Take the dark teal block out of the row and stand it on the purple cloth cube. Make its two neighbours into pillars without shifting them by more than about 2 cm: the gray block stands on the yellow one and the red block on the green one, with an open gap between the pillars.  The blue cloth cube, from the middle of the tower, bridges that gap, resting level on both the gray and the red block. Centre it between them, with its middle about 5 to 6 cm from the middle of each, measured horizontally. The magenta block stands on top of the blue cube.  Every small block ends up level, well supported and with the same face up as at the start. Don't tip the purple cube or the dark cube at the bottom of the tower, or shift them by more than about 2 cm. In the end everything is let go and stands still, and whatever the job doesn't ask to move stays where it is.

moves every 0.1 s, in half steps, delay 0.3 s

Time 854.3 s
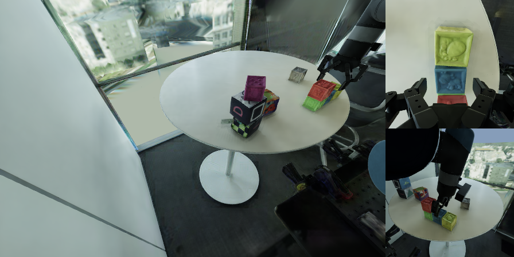C546 R626598389480597487553500415072

R487546489
R487546489
R487540489
R489534490
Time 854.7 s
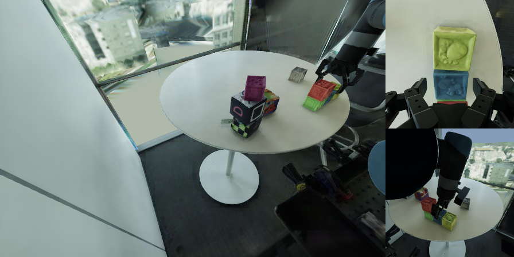C546 R625602389480597487553500415072

R493522492500500500460
R497512495500500500460
R498506497500500500460
R498502497
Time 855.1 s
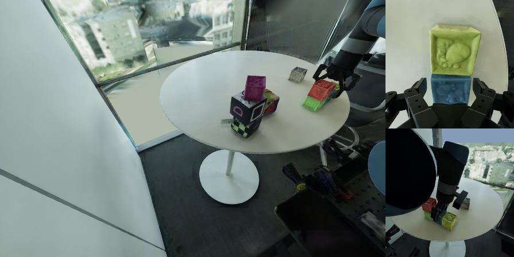C546 R624607388480597487553500415072

R497478495498498501460
R497454495498498501460
R497414495498498501460
R498378497498500501460
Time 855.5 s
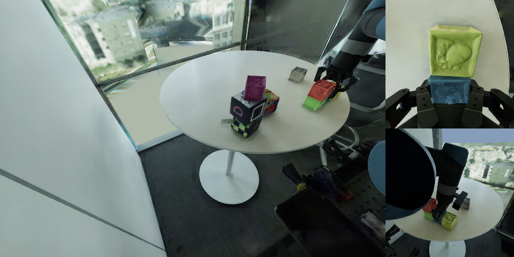C546 R624607389480597488553500415046

R496346498500500500460
R497324499
R496358498
R498364497
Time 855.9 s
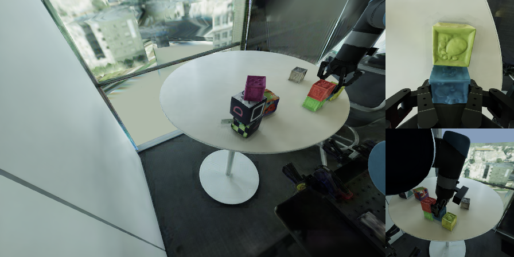C546 R624597388480597486553499415046

R498372497
R498388497
R497402499
R497430499
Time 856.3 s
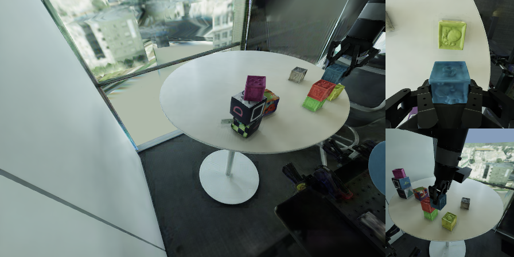C546 R624581388480597487553499415046

R497456499
R497474499
R498486497
R498492497
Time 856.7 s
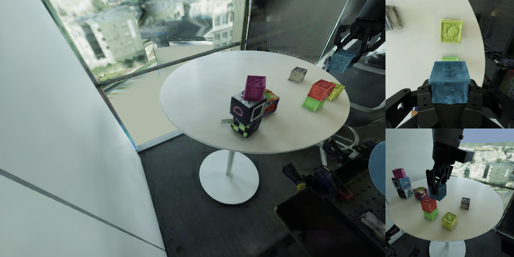C546 R624569388480597487553499415045

R498494497
R497496499
hold
hold
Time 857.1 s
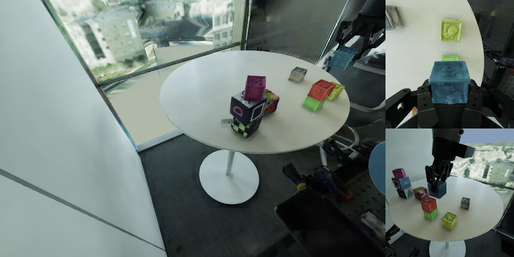C546 R624567388480597487553499415046

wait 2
R487504501
R449514507500504500490
R393526512502506499490
R331544509502510499490
R273558497502514499490
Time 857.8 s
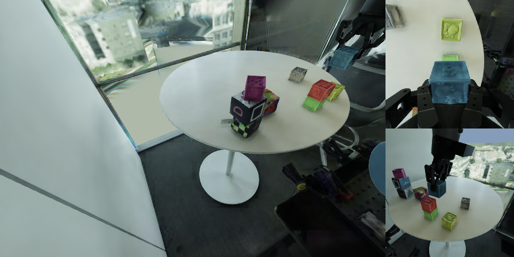C546 R623567388480597487553500415046

R231570478500516500490
R283558475498514501490
R275560457498514501490
R283556440497512502490
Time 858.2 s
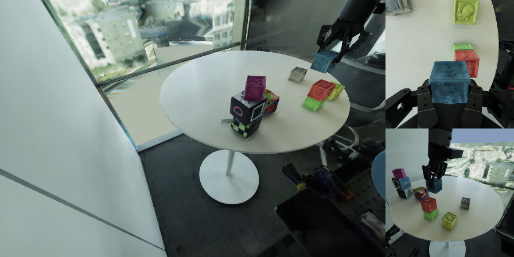C546 R602571390480597490549501413046

R295554433497512502490
R331546437497510502490
R384536453497506502490
R431526466
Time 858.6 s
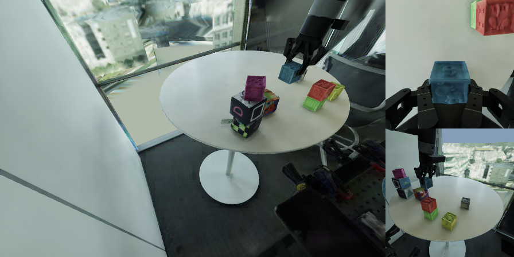C546 R575577385479597491544501410046

R465518481
R484514489
R493512492
R497510495
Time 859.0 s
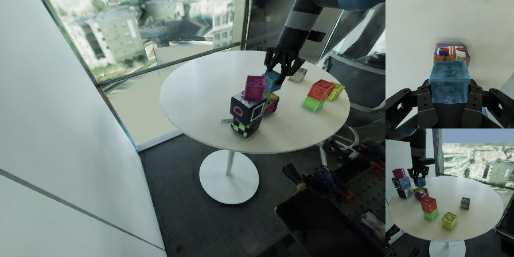C546 R561580380478597491542501409046

R500510496
R501506497
R502504499
hold
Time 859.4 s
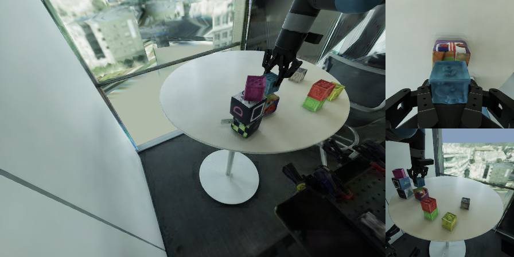C546 R560581379478597490542500409046

hold
hold
hold
R501508502
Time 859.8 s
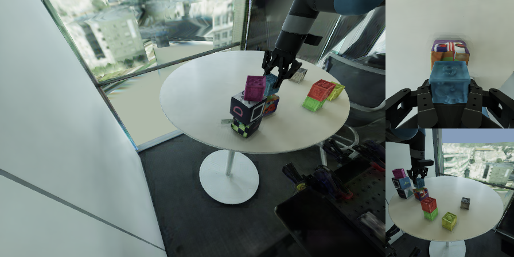C546 R560582378478597490542500409046

R501518502
R501528502
R501536502
R501532502
R500526500
R500520500
R502514499
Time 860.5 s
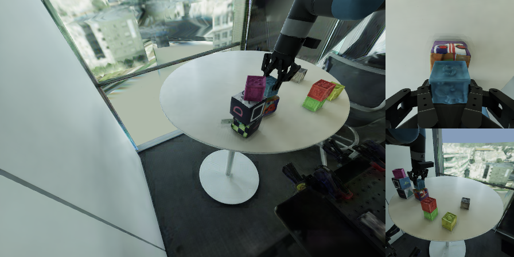C546 R560584379478597490542500409046

R500508500500502500526
R500504500500502500526
R500502500500502500526
R500500500500500500526
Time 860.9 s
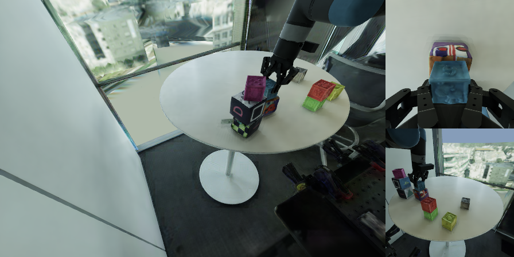C546 R560587379478597490542500409046

R500486500500500500526
R500472500500500500511
R500452500
R501430502
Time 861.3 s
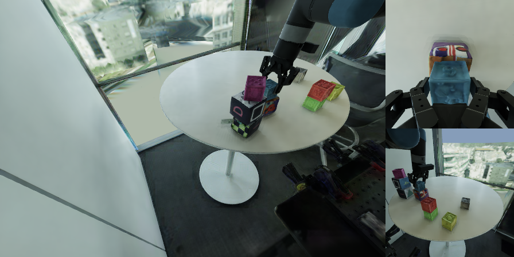C546 R560587379478597490542500409071

R504432507502502499500
R509438511
R509454511
R508468509
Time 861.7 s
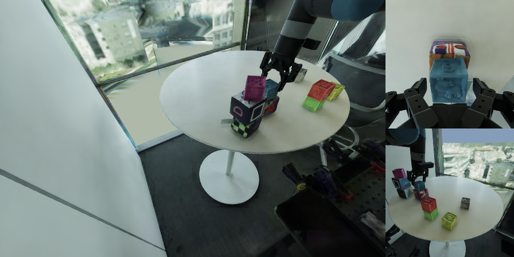C546 R560583378478597489542499409072

R505478509
R504484507
R503488505
R502494503
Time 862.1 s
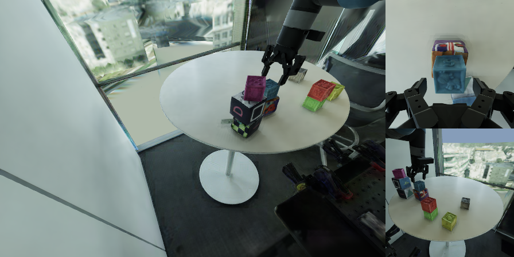C546 R561578379478597489541499409072

hold
hold
hold
hold
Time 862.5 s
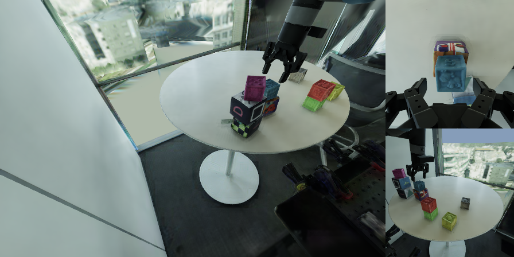C546 R561577380478597490541500409072

hold
hold
R499504498
R499504498
R499504498
R499502498
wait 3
R503502505499506498500
R514506524498516497500
R534512554496530493500
R560518590496548489500
R589526626495566484500
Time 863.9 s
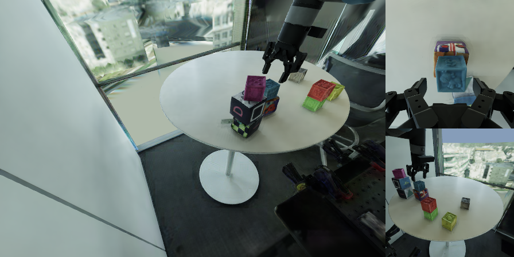C546 R561577380478597490540500408072

R617534654496582481500
R643544676497596479500
R665550686497606476500
R635540646498584480500
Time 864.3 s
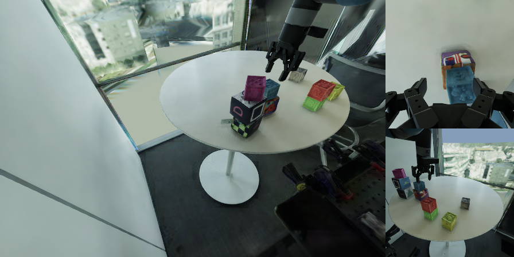C546 R569580391482598492519495402072

R645544644498588480500
R657548640499588482500
R671554640500594481500
R678556636500594481500
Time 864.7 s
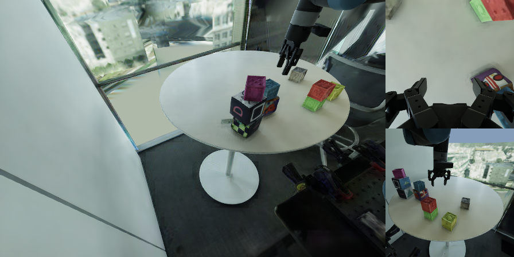C546 R586586410488599496480494402072

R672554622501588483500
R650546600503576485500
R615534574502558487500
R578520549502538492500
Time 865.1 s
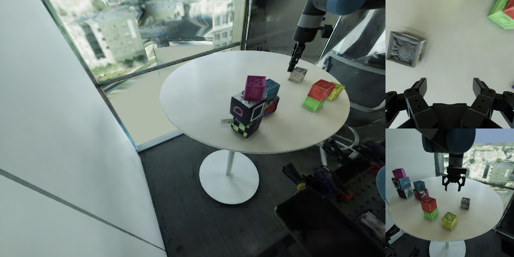C546 R605593426495600498445496417072

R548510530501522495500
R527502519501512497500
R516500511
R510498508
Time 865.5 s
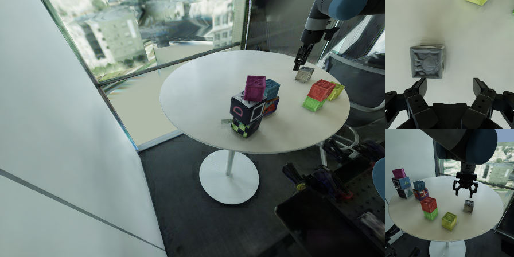C546 R618597434499600499427499431072

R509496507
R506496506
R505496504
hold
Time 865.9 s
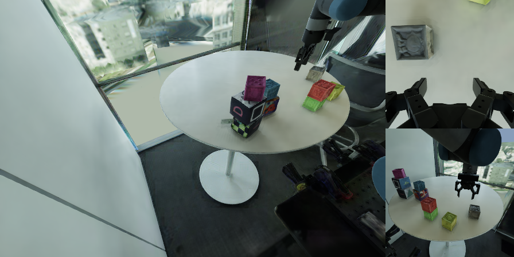C546 R619598435500600499426499433072

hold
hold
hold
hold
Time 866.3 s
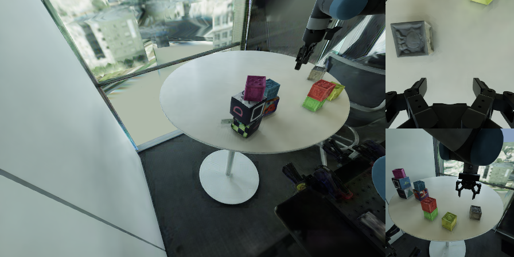C546 R620597436500600500425500434072

R527502498500496500500
R590502495500490500500
R653502488500484500500
R669500484500484500500
R636498487500488500500
R591496488502492499500
R549496492
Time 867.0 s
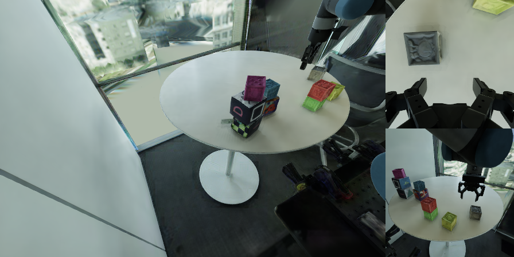C546 R631598435500600499428499430072

R525496495
R511496496
R505496497
R501496497
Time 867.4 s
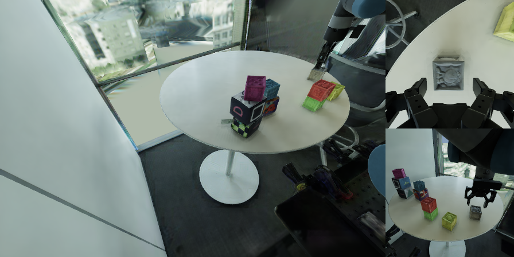C546 R642598434500600499431500428072

hold
hold
hold
hold
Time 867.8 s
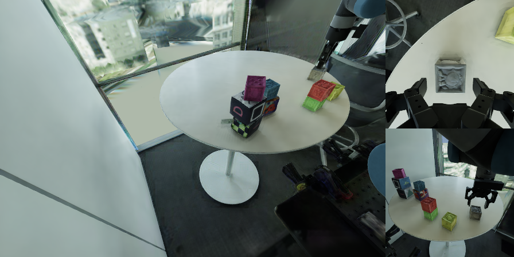C546 R643597434500600500431500428072

R498510501
R498522501
R498532501
R498540501
R498546501
R498550501
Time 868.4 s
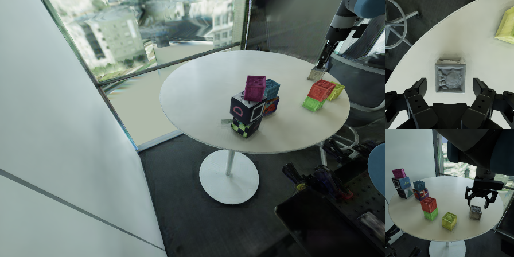C546 R643598434501600501431501428072

R497552499
R497552499
R497546499
R497540499
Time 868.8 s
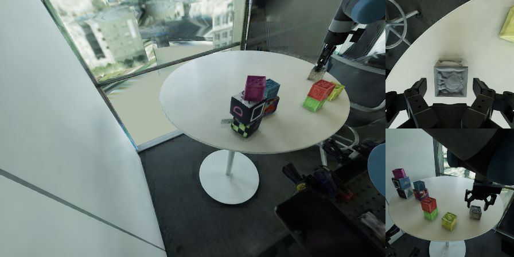C546 R643602434501600501431501428072

R497528499498500501460
R497520499498500501460
R497512499498500501460
R497506499
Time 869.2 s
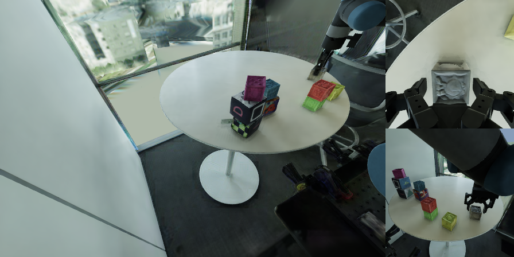C546 R643606434501600501431501428072

R498486497498500501460
R498466497498500501460
R494444474498506501460
R489422451498512501460
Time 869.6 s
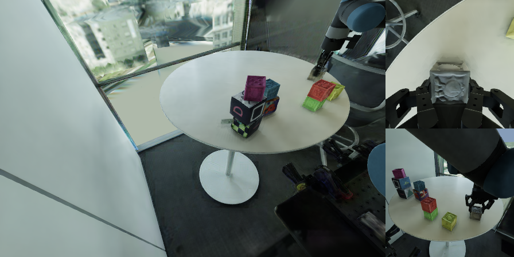C546 R643607434501600501431501428046

R484412421498518501460
R481410397498520501490
R478410380500522500490
R477412370501524502490
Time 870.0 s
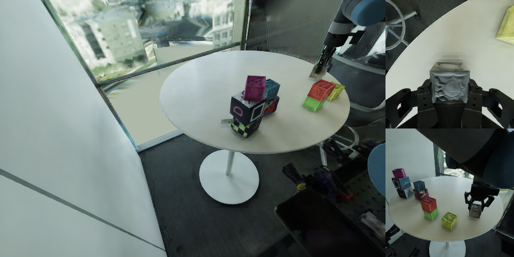C546 R642601431500600500429500429046

R474414366501524502490
R474414362500524500490
R475422371500524500490
R478428380498522501490
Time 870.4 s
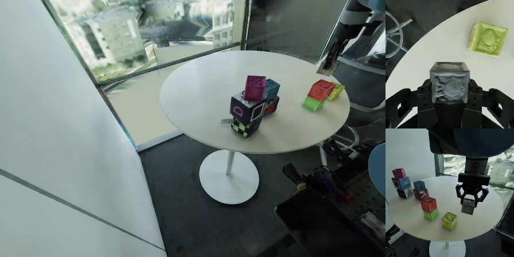C546 R640588416500600500422500437046

R481442402498518501490
R486454422498514501490
R490470448500510500490
R495482468
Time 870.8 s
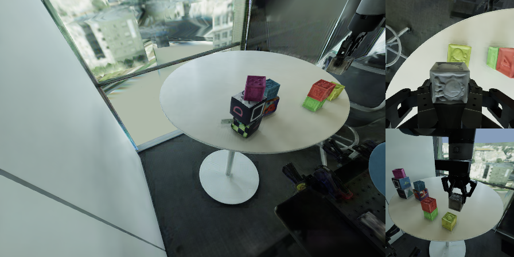C546 R637579401500600500417500445046

R497492483
R499498491
R500500496
hold
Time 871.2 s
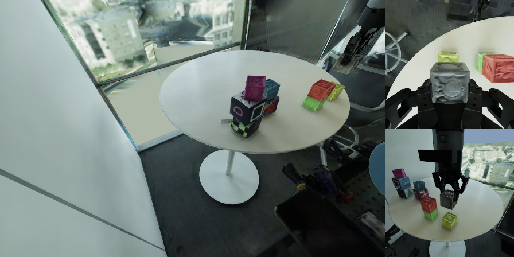C546 R636575395500600500415500448046

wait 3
R500510500498498501490
R502520499
R500530500
R500538500
R500542500
